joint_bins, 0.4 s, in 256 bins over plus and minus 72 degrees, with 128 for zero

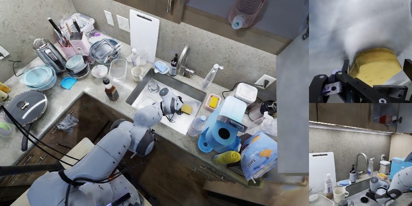R joints 6 94 -8 -41 -34 151 95, 801 -19 -144, 37 -37 -85, 82 56 11, 88. Camera 247 -162 971, 35 29 -89, 64 -77 1

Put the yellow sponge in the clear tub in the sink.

126 132 129 135 130 125 123 254
